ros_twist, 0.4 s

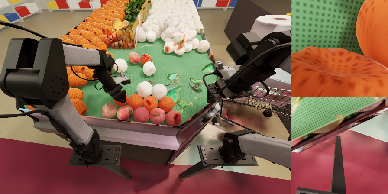R 169 -242 135, 19 4 -98, 19 -98 -1, 94. L 273 203 20, -6 -26 -96, -70 -68 22, 81. Camera -121 36 511, 63 4 -78, 1 -100 -4

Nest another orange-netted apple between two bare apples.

right_twist: {linear: {x: 0.000, y: 0.000, z: 0.000}, angular: {x: 0.00, y: 0.00, z: 0.00}}
right_gripper: {position: 0.094}
left_twist: {linear: {x: -0.001, y: 0.001, z: -0.009}, angular: {x: 0.00, y: 0.00, z: -0.01}}
left_gripper: {position: 0.094}
